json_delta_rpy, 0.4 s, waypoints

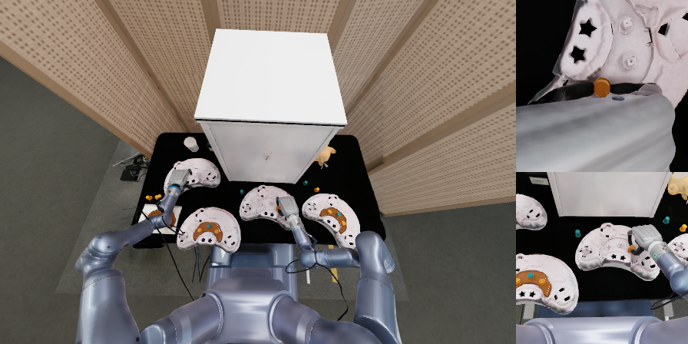R 354 -150 54, -5 34 -94, 99 16 1, 17, tips 6 102 105, -7 121 136, -14 88 86, -30 82 72, -47 87 67. L 507 357 44, 5 -21 -98, 98 19 1, 73, tips -14 93 131, -8 152 141, 8 84 88, 24 83 75, 41 91 65. Camera 222 -24 901, 37 -1 -93, 0 -100 2

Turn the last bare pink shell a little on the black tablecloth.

{"right": {"position": {"x": 1.6, "y": -0.4, "z": -5.1}, "rotation": {"roll": 0.0, "pitch": 0.1, "yaw": -0.7}, "grip": 0.00, "thumb": {"thumb_x": 0.0, "thumb_y": 0.0, "thumb_z": 0.1}, "index": {"index_x": 0.0, "index_y": -0.2, "index_z": -0.1}}, "left": {"position": {"x": -0.9, "y": 0.4, "z": -0.6}, "rotation": {"roll": 0.0, "pitch": 0.6, "yaw": -0.5}, "grip": 0.36, "thumb": {"thumb_x": 0.2, "thumb_y": 3.9, "thumb_z": -3.8}, "index": {"index_x": 1.4, "index_y": -6.0, "index_z": 0.4}}}
